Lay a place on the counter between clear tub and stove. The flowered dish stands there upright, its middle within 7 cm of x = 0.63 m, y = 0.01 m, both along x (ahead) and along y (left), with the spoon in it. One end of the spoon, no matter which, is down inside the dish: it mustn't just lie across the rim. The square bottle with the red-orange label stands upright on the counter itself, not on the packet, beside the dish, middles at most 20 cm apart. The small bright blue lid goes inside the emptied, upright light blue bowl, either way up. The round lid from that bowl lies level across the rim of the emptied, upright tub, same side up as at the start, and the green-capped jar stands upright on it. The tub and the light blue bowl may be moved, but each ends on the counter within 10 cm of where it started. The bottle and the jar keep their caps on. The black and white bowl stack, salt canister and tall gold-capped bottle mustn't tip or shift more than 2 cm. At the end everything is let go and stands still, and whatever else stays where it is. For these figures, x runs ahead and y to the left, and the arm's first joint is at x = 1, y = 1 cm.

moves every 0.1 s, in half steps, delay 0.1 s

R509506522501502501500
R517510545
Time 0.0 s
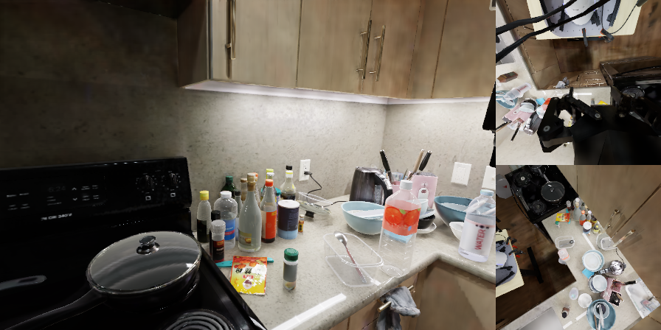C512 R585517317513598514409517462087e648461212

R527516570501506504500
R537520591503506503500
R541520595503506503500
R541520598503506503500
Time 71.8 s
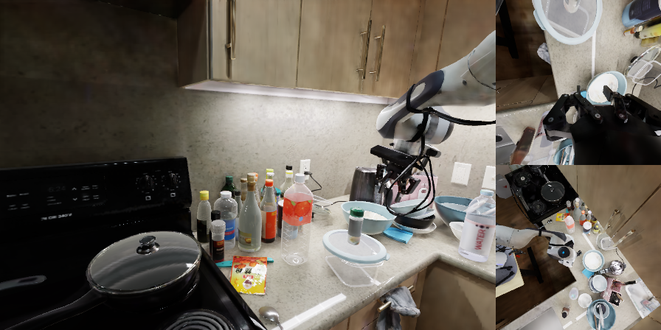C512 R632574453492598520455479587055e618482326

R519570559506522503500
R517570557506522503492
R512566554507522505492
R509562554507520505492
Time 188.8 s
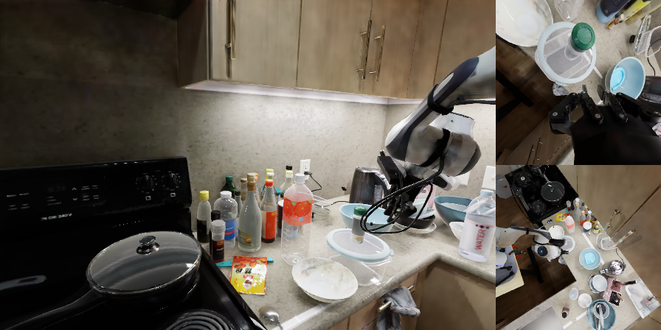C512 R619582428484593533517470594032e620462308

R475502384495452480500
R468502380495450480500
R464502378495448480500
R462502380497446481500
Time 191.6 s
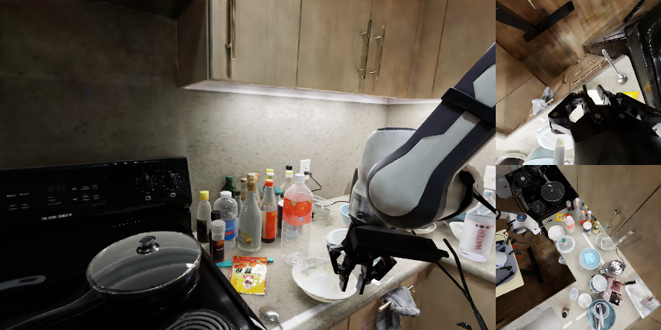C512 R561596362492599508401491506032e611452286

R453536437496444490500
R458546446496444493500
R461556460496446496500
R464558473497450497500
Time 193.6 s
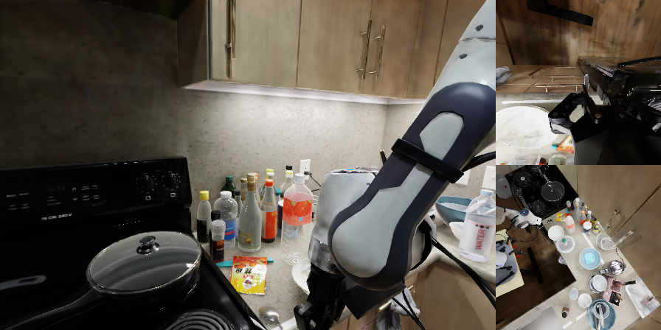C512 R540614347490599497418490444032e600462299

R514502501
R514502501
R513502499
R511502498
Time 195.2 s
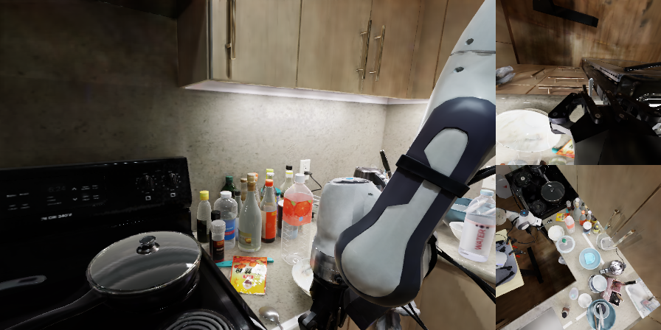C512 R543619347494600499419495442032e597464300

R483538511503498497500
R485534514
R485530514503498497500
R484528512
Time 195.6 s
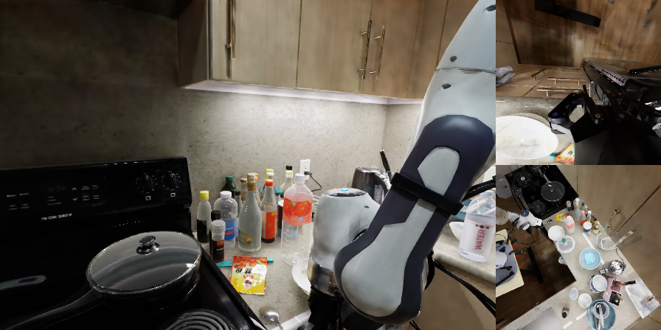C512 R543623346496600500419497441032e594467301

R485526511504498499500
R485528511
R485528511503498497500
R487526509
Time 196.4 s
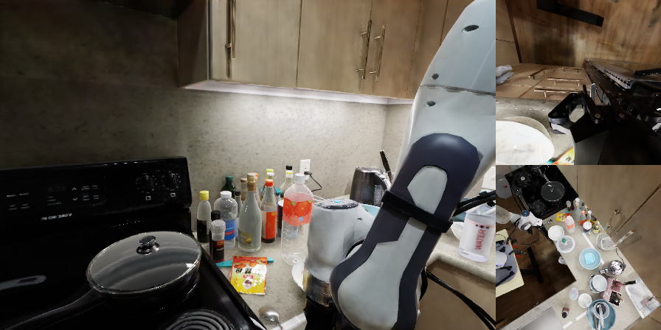C512 R542628347498600501420499441032e590470302

R491508508
R491508505
R493506504503500500468
R496504501503500500468
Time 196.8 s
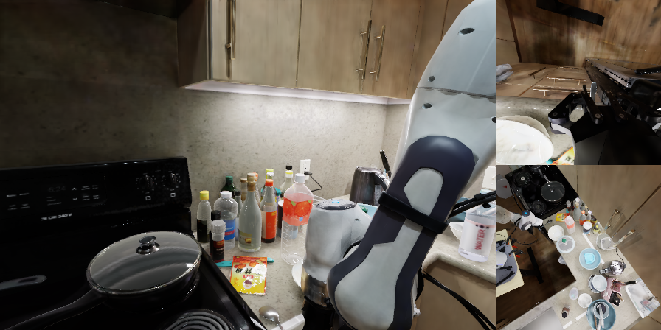C512 R541629348498600502420500440030e589471303

R499502501500500500471
R500500500500500500480
R501498501500500500488
R503498500500500500488
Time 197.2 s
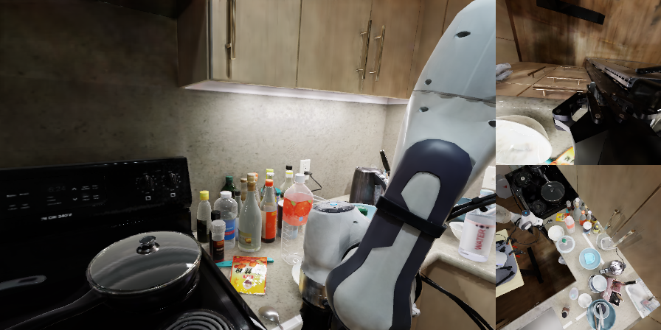C512 R540629348498600503420500440012e589471302

R503498500500500500488
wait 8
R504476496
R505454493
R512428492
R517408489
R534382490
R548366493
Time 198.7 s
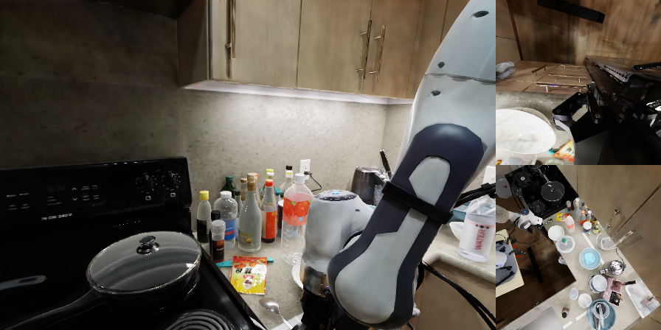C512 R540623349498600504419500441012e592467300

R576372512493498495490
R598382529489498494490
R600416538485498492490
R593446539483498494490
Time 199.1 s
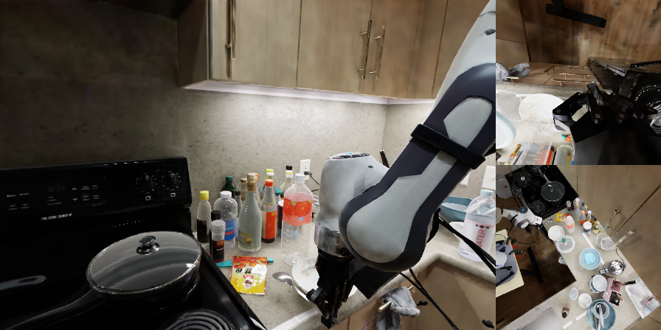C512 R551606355501600503419502441012e602458293

R579470539483498494490
R546484523486498497490
R540488529485498498490
R541488536483496496490
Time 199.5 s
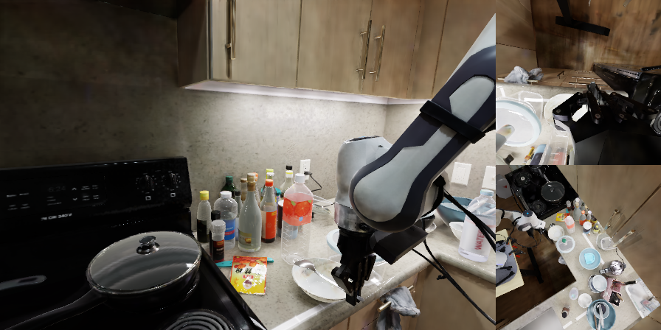C512 R565601362506600497419503442012e608455293

R542490540483496496490
R539504545480498494490
R534520545476498492490
R514524530479498495490
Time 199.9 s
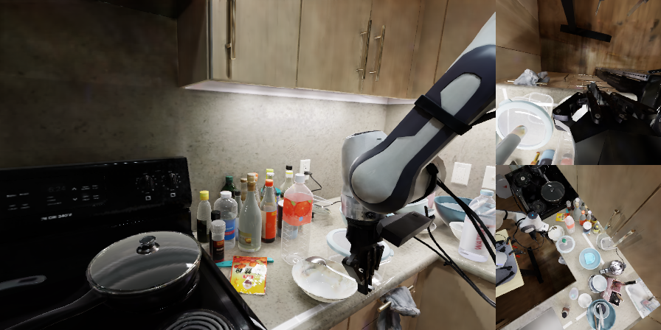C512 R573599367510599491419503442012e610456295

R505536528478496493490
R498542524479496492490
R496542522479496492490
R494534520483496494490
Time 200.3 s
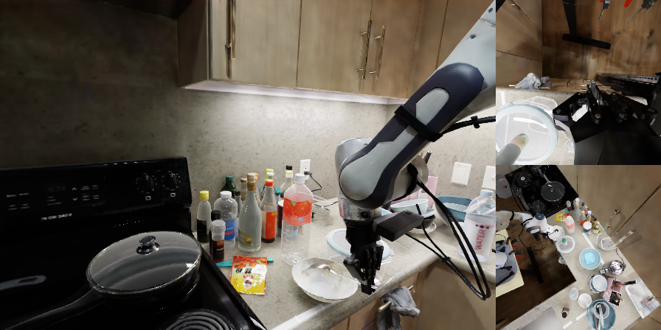C512 R577603371515597483419502442012e608461302

R495530518485496495490
R495524515486496497490
R495520513487496495490
R494516511489496497490
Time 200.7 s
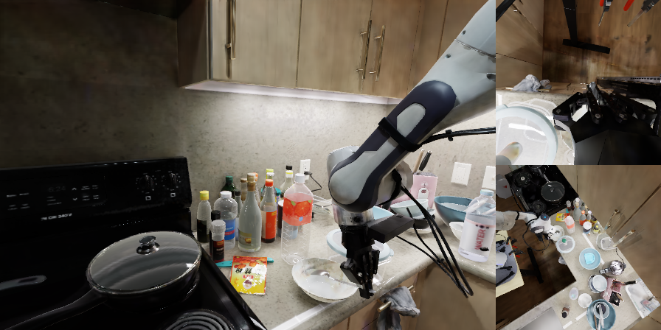C512 R578608373518596477418502442012e605465307

R491518508492496500490
R491520505493496501490
R491522502496496501490
R490516501496496501490
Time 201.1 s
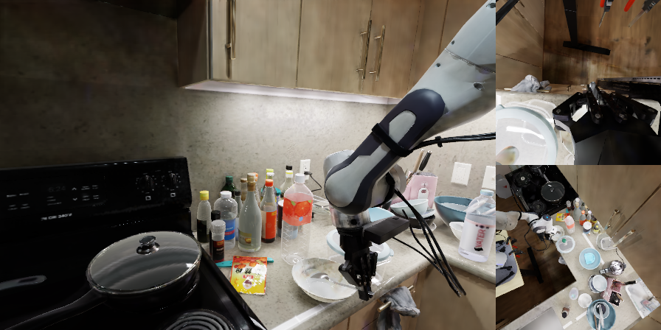C512 R578610374520595475418502442012e604468310

R490512501496496501490
R490506504497496503490
R488504505497496503490
R490502504497496503490
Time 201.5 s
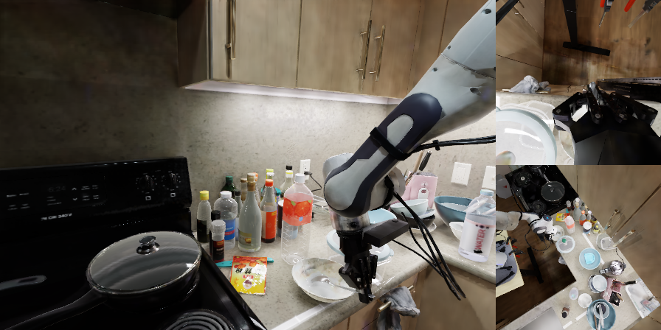C512 R578611374520595474418502442012e604469311

R490504504497496503490
R490504501
R492504500496496501524
R493502495496498501524
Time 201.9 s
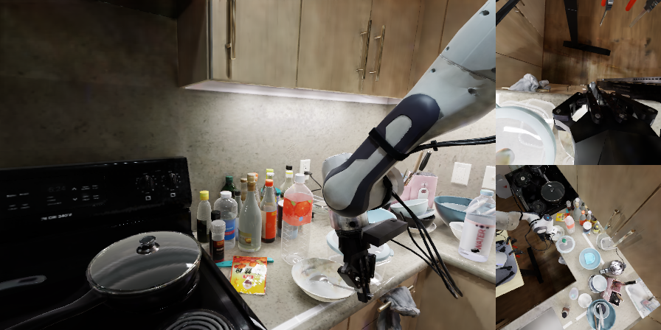C512 R578612375520595475419501441012e604469311

R493502495499500501524
R493500495499500501515
R496498496499502501506
R497498497
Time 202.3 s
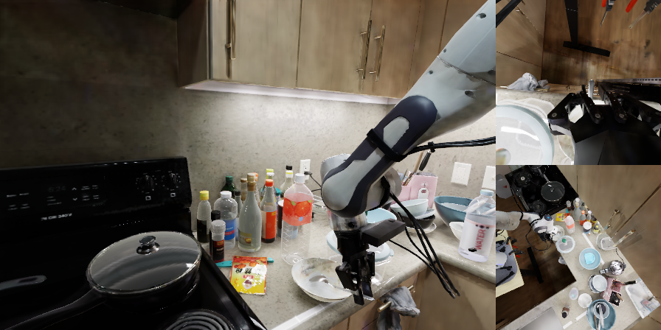C512 R577612374520594474420501440036e603470311

R497498497
hold
hold
hold
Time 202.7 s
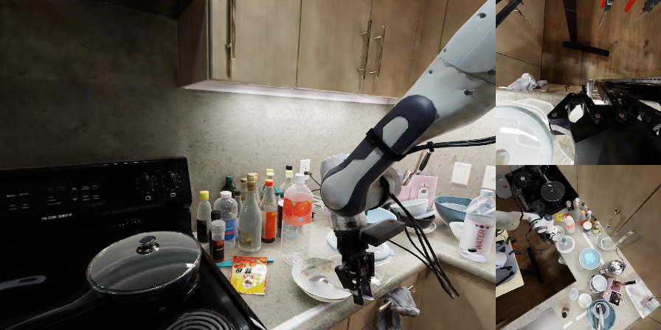C512 R577612374520594473420500441035e603470311

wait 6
R501478499
R501456499
R506420492504500502500
R509388483507500505500
R523370460516502512500
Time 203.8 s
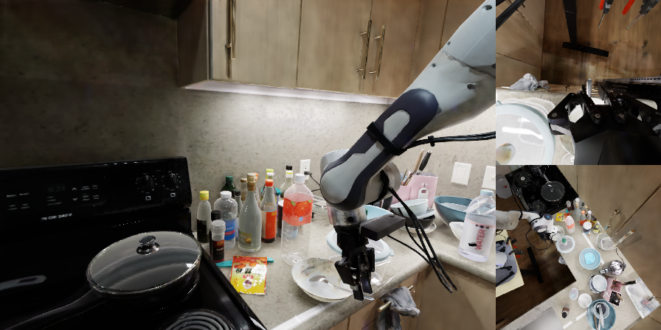C512 R577607375519594473419500441035e605467309

R538366435523506517500
R552374414529508520500
R558384406533508521500
R553408413529506520500
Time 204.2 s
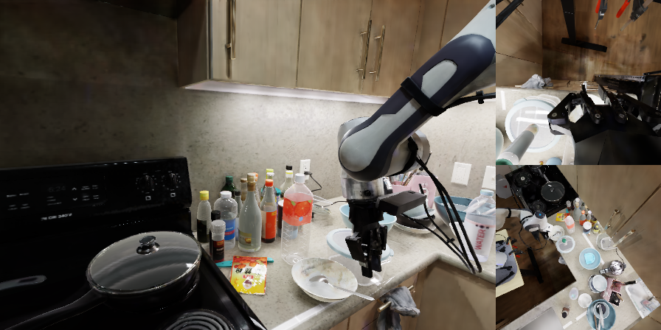C512 R579589370512598482418500443035e612456295

R545428425525504515500
R532456449518502511500
R521478470512502508500
R513494485510500505500
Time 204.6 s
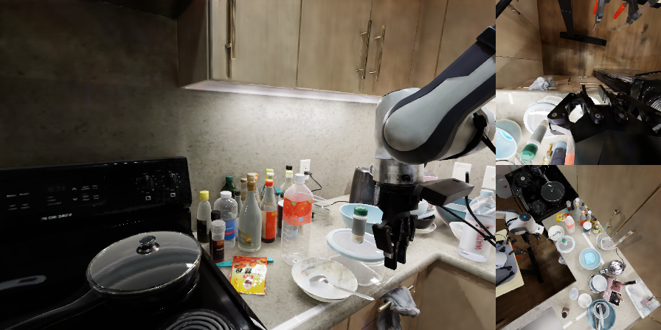C512 R584579361506599491417500445035e620447277

R510500493506500503500
R509502498506500503500
R506500500506500503500
R506498500
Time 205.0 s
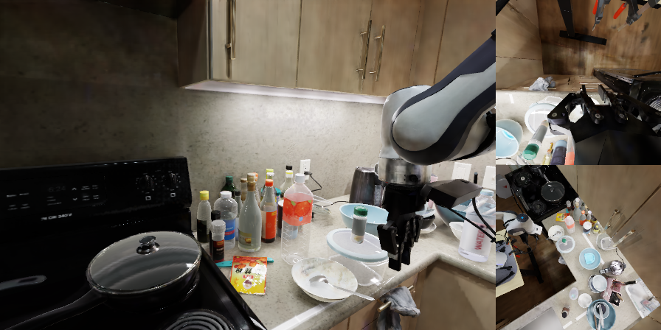C512 R585578360505600492417500445035e622446274

R504496499
R503496497
hold
hold
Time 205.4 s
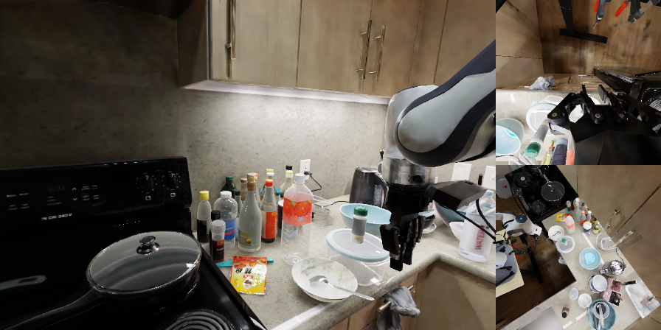C512 R585578359504600494417500445035e622446273

hold
hold
hold
hold
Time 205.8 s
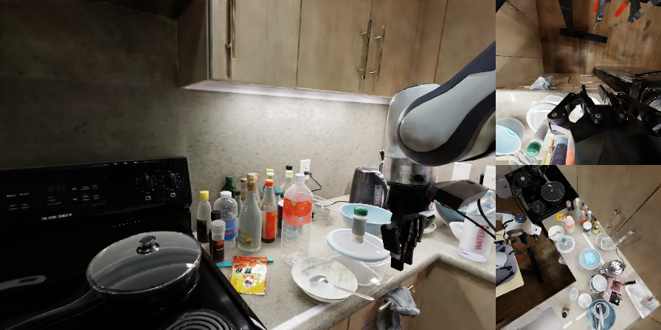C512 R586578359504600494417500445035e622446272

hold
hold
hold
hold
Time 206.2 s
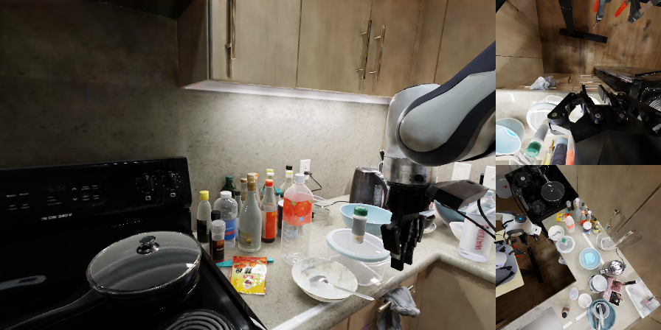C512 R586578359504600494417500445035e622446272

hold
hold
hold
hold
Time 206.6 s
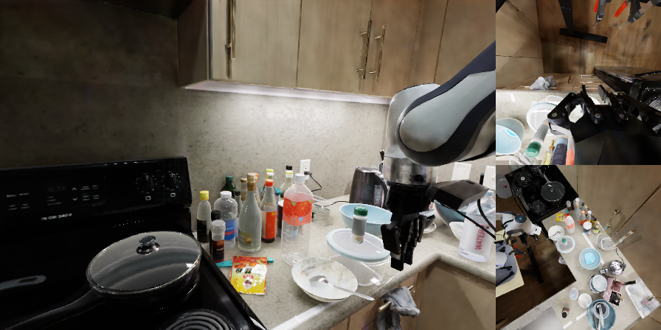C512 R586578359504600494417500445035e622446272

hold
hold
hold
hold
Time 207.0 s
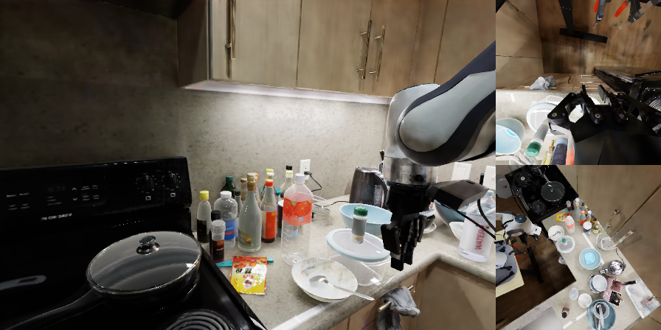C512 R586578359504600494417500445035e622446272

done
